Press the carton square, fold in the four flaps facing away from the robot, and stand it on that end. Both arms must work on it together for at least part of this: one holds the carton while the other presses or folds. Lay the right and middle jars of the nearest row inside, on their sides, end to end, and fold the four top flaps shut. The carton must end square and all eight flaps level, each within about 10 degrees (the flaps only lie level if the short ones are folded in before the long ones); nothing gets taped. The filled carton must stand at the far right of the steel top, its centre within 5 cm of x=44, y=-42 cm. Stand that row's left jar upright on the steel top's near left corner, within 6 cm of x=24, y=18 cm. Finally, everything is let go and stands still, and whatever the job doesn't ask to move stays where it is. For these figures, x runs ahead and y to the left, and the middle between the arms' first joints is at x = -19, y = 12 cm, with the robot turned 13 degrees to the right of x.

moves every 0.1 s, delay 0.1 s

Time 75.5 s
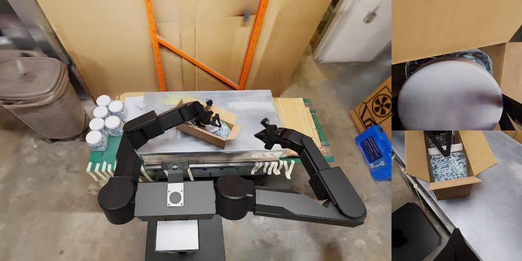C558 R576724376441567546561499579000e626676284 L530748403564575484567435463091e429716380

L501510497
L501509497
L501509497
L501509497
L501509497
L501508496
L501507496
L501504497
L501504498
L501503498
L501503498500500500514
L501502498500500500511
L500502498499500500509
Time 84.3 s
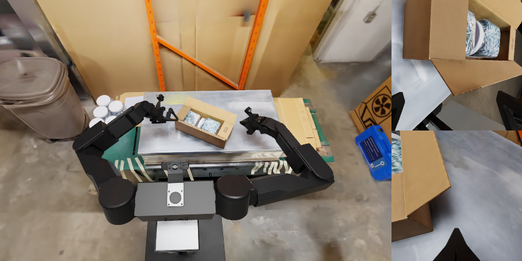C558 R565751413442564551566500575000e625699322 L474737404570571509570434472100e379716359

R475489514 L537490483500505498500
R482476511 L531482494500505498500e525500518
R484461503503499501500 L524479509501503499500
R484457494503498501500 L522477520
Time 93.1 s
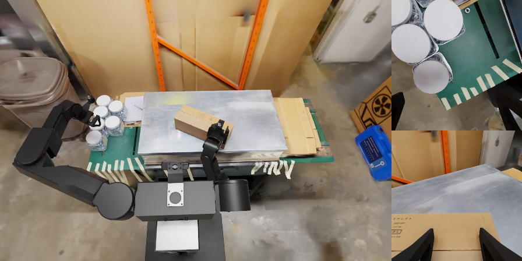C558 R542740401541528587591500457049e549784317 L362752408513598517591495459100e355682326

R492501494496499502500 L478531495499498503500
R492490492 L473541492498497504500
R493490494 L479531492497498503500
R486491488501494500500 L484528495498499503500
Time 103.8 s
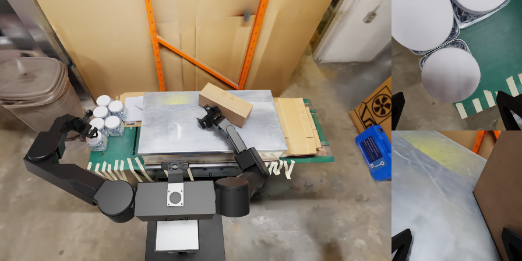C558 R517766439448546572573482565098e589755343 L349775406508598517592499461100e357690333

R539505523498507498500
R542505526498507498500
R544504525498507498500
R543505523498506498500
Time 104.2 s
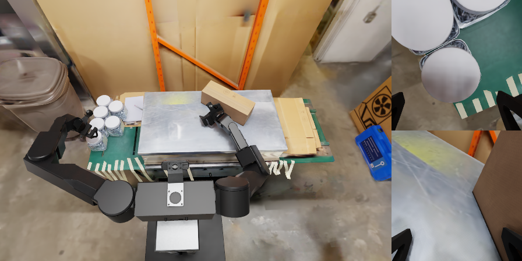C558 R523766445448546572574482565098e589752346 L349775406508598517592499461100e357690333

R543504522498506499500
R543503521498507499500
R544503521498507498500
R543504522498506498500e510481508
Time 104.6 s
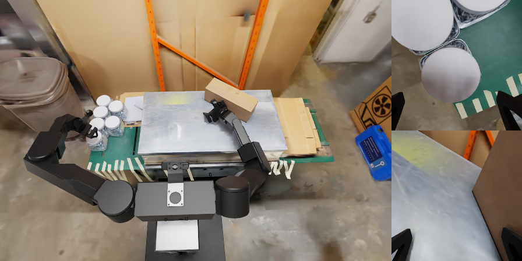C558 R528766450448546572574482565098e590749348 L349775406508598517592499461100e357690333

R544503523498507498500
R544504521498506497500
R541504519499506498500
R540505520499506498500
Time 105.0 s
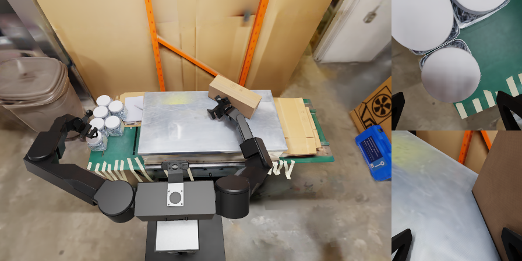C558 R535766457448546572574482565098e591744352 L349775406508598517592499461100e357690333

R540505521498506498500
R540505520498506498500
R536505517498506498500
R532504512498505498500
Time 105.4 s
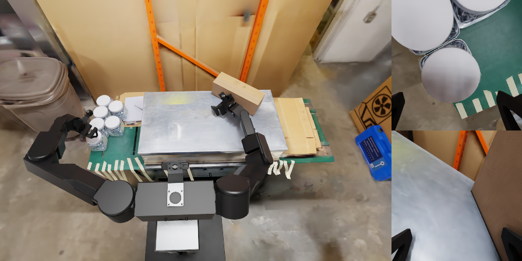C558 R540766462449546573575482564098e591741355 L349775406508598517592499461100e357690333

R528505511498505498500
R526505510498505498500
R526505510498505498500
R525505509498504498500
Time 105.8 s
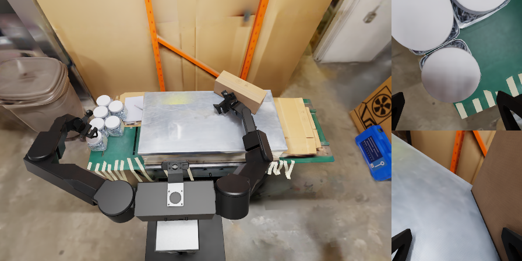C558 R544766465449546573575482564098e590738357 L349775406508598517592499461100e357690333

R525505509498504498500
R523505507498505498500
R521505505499505498500
R519505504499504498500
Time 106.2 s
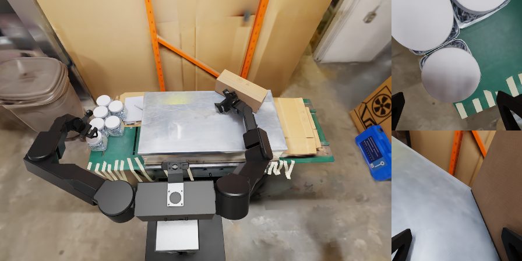C558 R545766467449546573575482564098e590737358 L349775406508598517592499461100e357690333

R519505503498504498500
R519505503498504498500
R518505503499504499500
R519505503499504499500
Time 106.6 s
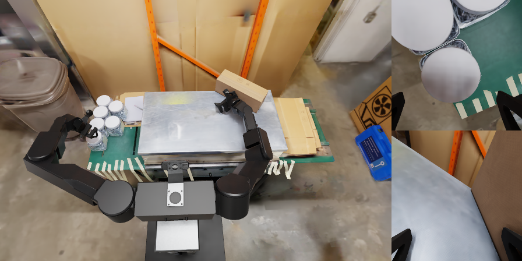C558 R545766467449546573575482564098e590737358 L349775406508598517592499461100e357690333

R500500500500500500500
hold
R500500499
hold
hold
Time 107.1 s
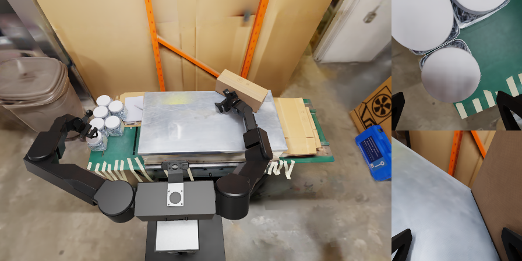C558 R545766467449546573575482564098e590737358 L349775406508598517592499461100e357691333

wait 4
R494497489 L501515502
R487495478 L501530504
R487494475 L501534501
R484487471502496501500 L503525500497501501500
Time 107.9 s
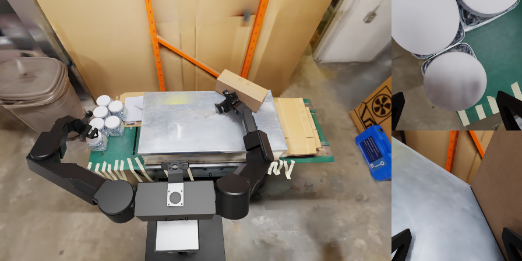C558 R546766462453548574577481561099e592740354 L349783407508598518592500462100e358693335

R483476470502497501500 L502513502
R486470466503497500500 L500511502
R488478475503496501500 L502510500
R486480475502496501500 L504510500
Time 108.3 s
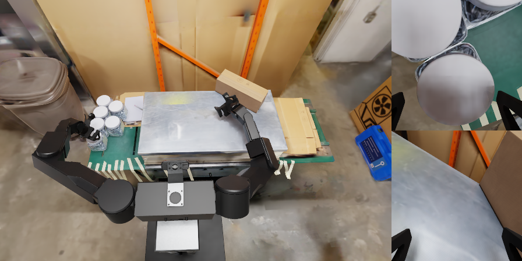C558 R543758452453547574577482561099e598743346 L349787407508598518593500462100e360696338

R487479471 L503510501
R487475465502496500500 L503511500
R489480473502496500500 L503509499
R488483477502497500500e511495489 L502508499
